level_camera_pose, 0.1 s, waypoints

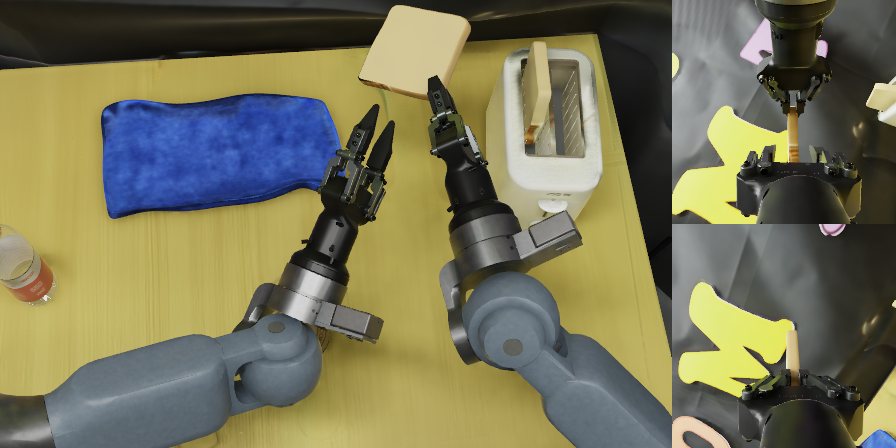R 112 848 510, -22 4 97, 42 91 6, 10. L 52 876 471, 38 -24 89, 40 91 8, 49. Camera 1195, 0 93 37, 100 0 0
R528712378478504597542591506010 L513719368538476589540591508049

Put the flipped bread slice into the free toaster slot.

R533712378477508597547588504008 L509721359539475589541591507050
